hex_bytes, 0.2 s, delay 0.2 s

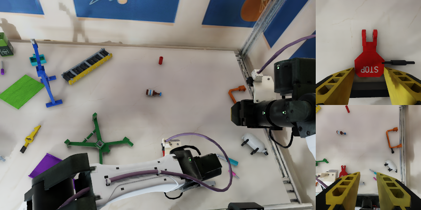R 291 460 281, -4 88 48, 100 0 7, 33. L 119 680 179, 0 95 32, 100 -3 9, 59. Camera 699, 10 84 54, 99 -12 0

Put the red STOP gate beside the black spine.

800800800800800800A248007FE7FC8008008007D4
